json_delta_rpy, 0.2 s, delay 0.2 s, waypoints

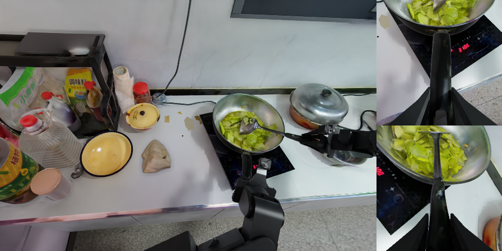R 613 -431 177, 52 48 -70, 84 -44 33, 29. L 459 -153 189, 61 -23 -76, -35 -94 0, 27. Camera 312 88 736, 56 -11 -82, -8 -99 8

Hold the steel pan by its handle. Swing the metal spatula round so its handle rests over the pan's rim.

{"right": {"rotation": {"roll": 0.1, "pitch": 0.0, "yaw": 0.1}, "grip": 0.52}, "left": {"position": {"x": -0.2, "y": -0.2, "z": -0.3}, "rotation": {"roll": 0.0, "pitch": -0.1, "yaw": 0.1}, "grip": 0.52}}
